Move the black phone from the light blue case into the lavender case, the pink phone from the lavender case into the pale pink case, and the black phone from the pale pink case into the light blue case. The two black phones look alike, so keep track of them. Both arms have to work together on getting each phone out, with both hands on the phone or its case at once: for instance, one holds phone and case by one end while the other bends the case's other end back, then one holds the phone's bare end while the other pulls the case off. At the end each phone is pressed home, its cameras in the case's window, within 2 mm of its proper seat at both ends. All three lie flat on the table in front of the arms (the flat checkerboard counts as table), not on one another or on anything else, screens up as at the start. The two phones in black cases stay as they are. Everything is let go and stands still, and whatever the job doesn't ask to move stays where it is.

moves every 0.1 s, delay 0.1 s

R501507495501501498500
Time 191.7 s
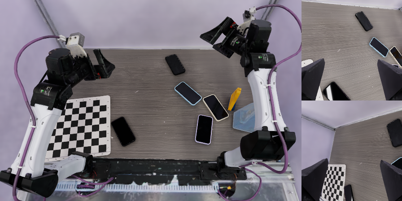C560 R549640399455528584569571514090 L448644372536536586590464477090

R501515491501503496500
R502525483503505492500
R504522477507507488500
R503514477511507487500
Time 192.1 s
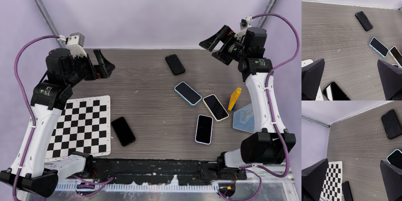C560 R550653394459537583572569505090 L448644372536536586590464477090

R504511479513507485500
R507515482513508485500
R508522483511508484500
R509525483509509484500
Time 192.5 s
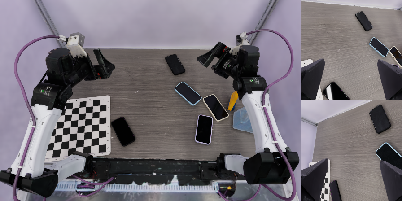C560 R550662385468538587580560504090 L448644372536536586590464477090

R509522483509509483500
R509521483509509484500
R510522483509509484500
R511524483508510484500
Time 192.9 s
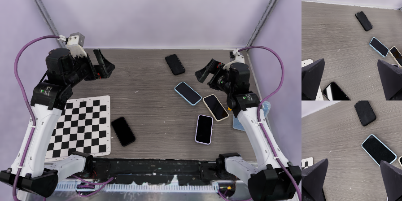C560 R550674377478541589588548500090 L448644372536536586590464477090

R511524484508510484500
R511524484507510484500
R512524483506511484500
R513524483505511485500
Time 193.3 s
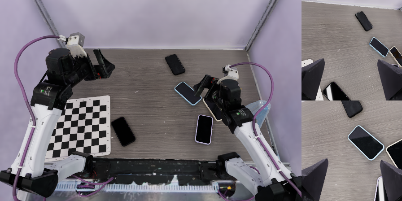C560 R551686369489542590593535495090 L448644372536536586590464477090

R513525483505511485500
R514527483504512485500
R514528483503512485500
R514528482503512486500
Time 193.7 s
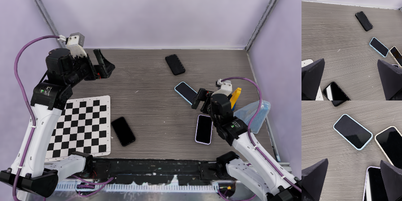C560 R551697361499544590597521490090 L448644372536536586590464477090

R515528481503513487500
R515528481502513488500
R514516488503512492500
R515515490502512493500
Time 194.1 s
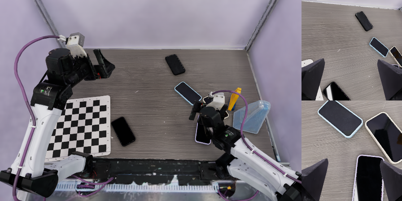C560 R552707355508545589599510487090 L448644372536536586590464477090

R514516490501511493500
R511521488500509492500
R511521488499509492500
R512517490500509493500
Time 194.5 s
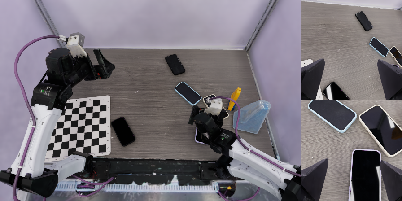C560 R553712352515544588598505481090 L448644372536536586590464477090

R512510493500508495500
R511509495501506496500
R511509497501505496500
R509510497501504496500
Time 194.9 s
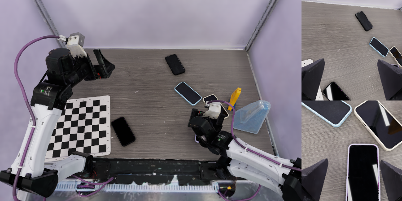C560 R555716349520545587597502477090 L448644372536536586590464477090

R507509499502504497500
R504507501503503498500
R504504502503503499500
R503500502503503499500
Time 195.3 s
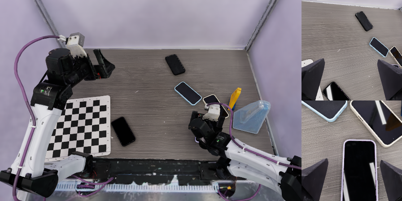C560 R556720348521546586597499477090 L448644372536536586590464477090

R503497502503503499500
R503497502503503499500
R503496502503503499500
R503496502503503499500
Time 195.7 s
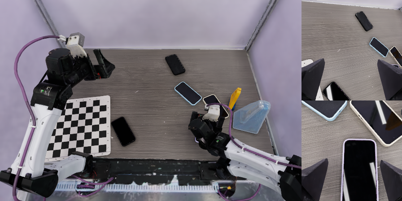C560 R556720348521546586597499476090 L448644372536536586590464477090

R503497502503502499500
R502497502502502499500
R501498501
hold
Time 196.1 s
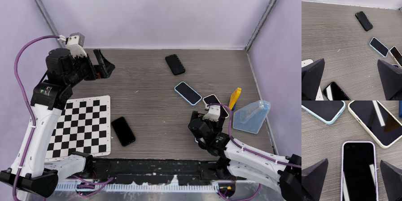C560 R556719349524544587597499474090 L448644372536536586590464477090

hold
hold
hold
R503507502500499500500
R506513504500498500500
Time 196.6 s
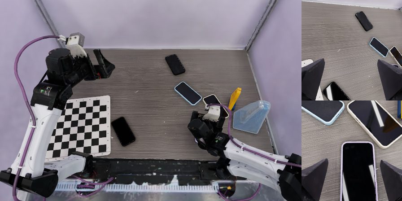C560 R556719349524543587597499474090 L448644372536536586590464477090

R509521506500496500500
R507522507499495500500
R500514507500493502500
R492510507500493503500
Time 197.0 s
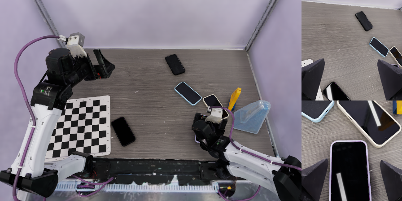C560 R562726350527543586596497472090 L448644372536536586590464477090

R490509505500493502500
R492509503499494501500
R494510502499495501500
R494509502500495502500
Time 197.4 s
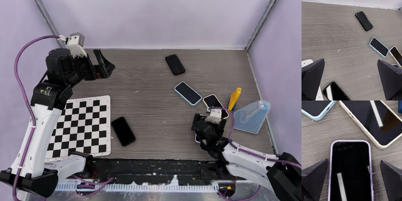C560 R561728350524543587597498474090 L448644372536536586590464477090

R494509502500496502500
R495510501499496501500
R494509502499496501500
R495509502499496501500
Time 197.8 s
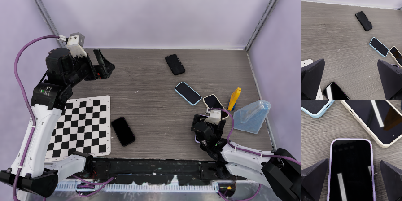C560 R561731351524543587597498475090 L448644372536536586590464477090

R495507501499496501500
R495504501500496502500
R495501502500496502500
R496502501499496501500
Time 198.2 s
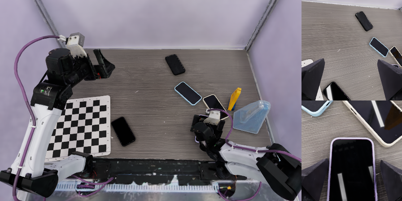C560 R560732351523542588597499475090 L448644372536536586590464477090

R496503500498496501500
R497503500498497500500
R497503499498497500500
R498502499
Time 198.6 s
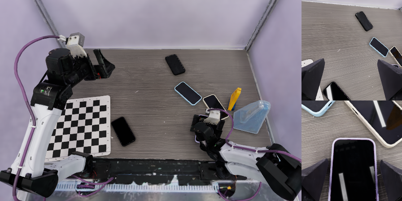C560 R560732351521543588597499477090 L448644372536536586590464477090

hold
hold
hold
hold
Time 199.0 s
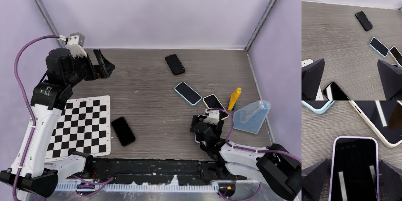C560 R559733351520544588598499478090 L448644372536536586590464477090

hold
R501499500501501500460 L502505499500503501500
R501499500501501500460 L504509499500506502500
R501500500501501500460 L508519498501513504500
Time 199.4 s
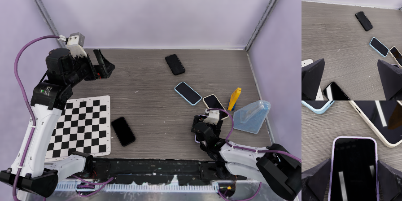C560 R559733351520544588598499478075 L448645372537537585591465477090

R500500500501500500460 L514525496502520505500
R500493501501500500460 L516527496504524505500
R499487502500501500460 L519525496507527505500
R498477503 L521522496509529505500
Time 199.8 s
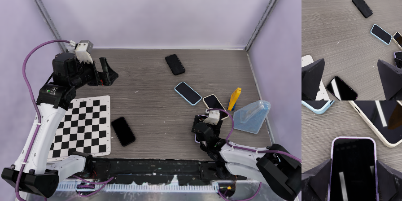C560 R559732351520544588598499478075 L451656371547543577588468465090

R496468505 L521521495511531505500
R491456508501498501490 L520519496511530504500
R489449508501496501490 L520521497511530504500
R490459504500495500490 L517516499509524503500
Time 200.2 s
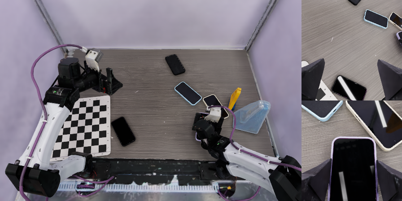C560 R559725352519543588598500479075 L455665369563543565578474443090

R483471504498487498490 L517519498509525503500
R475483504498480497490 L516521497509525503500
R467485507498474498490 L517527496509528503500
R460479511501471500490 L518531495508529503500
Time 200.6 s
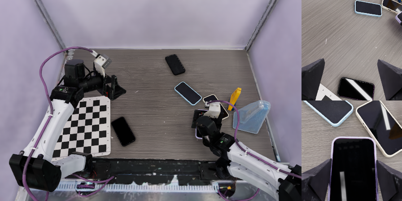C560 R554719352508546588600497492075 L460674368575543550562480424090

R455473514503470503490 L518531495509530502500
R450468516505469505490 L518531494510531501500
R447464518506468506490 L519531492510532501500
R447462518507467507490 L520531491510532500500
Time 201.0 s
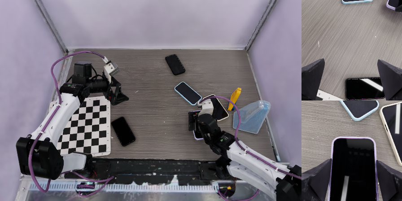C560 R546720353487551585598496518075 L464685368583545532542487410090

R446461518507467508490 L520531488510532500500
R446460518508466508490 L520531485509532499500
R445459517509466508490 L524527485508530498500
R445458517509465508490 L528523487507527497500
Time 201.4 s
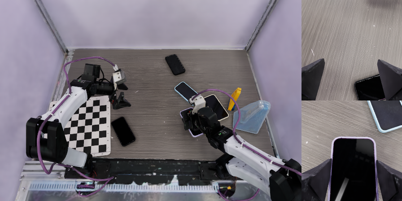C560 R535718355464554576590499543075 L469698367587547512517495402090

R445456517510465509490 L530511490505519496500
R445456517510465509490 L530500494504512495500
R446456516510465509490 L522491498503507494500
R446457514510465509490 L514490501503504494500
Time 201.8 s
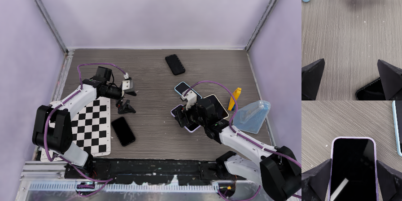C560 R524715358443554562575502566075 L477703364588548500501499400090

R447457513509465509490 L507492501500502495500
R449459512509465509490 L505493500499501496500
R450460511508465509490 L504494498498501496500
R453464508507465508490 L504494498497501496500
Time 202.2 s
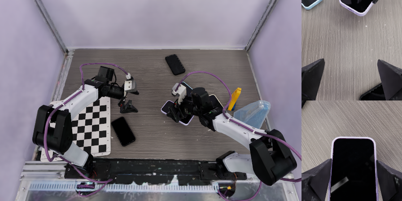C560 R512710362426551545553503585075 L478703365588547501500501400090

R455468505505466507490 L503494497497501496500
R459471502504468506490 L503495497498501497500
R467474499504473506490 L502496499
R472476497503476506490 L501498500
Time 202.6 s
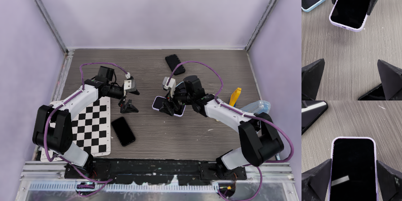C560 R502706365416549525531503595075 L479702364590544499500499400090

R476478496502478506490
R476479497502480506490
R478480497502482506490
R481480495502484505490
